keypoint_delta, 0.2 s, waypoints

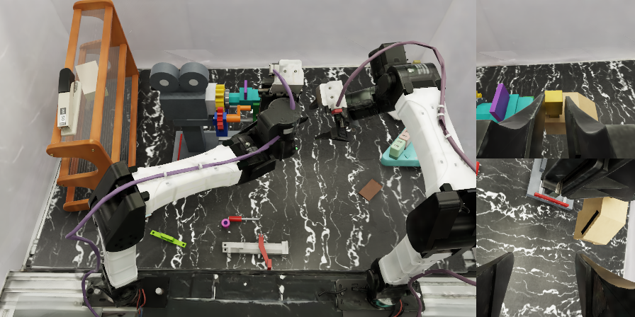R 152 652 493, -84 53 11, -13 -40 91, 66. L 61 609 554, 1 1 100, 100 4 -1, 18. Camera 921, -3 85 52, 100 4 0

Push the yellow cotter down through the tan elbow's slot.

R500500500501502496499498504 L498527501483508501518508500
